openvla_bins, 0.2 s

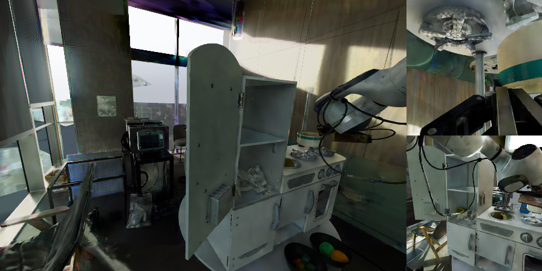R 648 -8 896, 7 35 93, -99 -7 10, 6. Camera 759, 3 -97 -23

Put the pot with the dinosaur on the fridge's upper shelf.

129 125 125 128 127 127 0
